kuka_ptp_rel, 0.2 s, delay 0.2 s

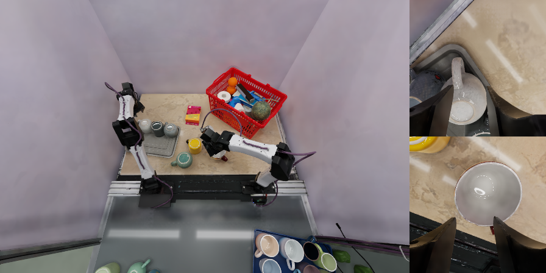R joints 59 90 70 -49 17 23, 198 -44 136, 41 14 -90, 51 -86 10, 52. L joints 17 128 120 -56 -12 -29, 482 474 129, 33 32 -89, 74 -67 3, 43. Camera -164 18 969, 48 0 -88, -1 -100 0

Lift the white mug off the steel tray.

R: GRIP(52.2)
L: PTP_REL {A1 0.04, A2 0.72, A3 1.00, A4 -0.36, A5 -0.09, A6 -0.19}
L: GRIP(43.1)
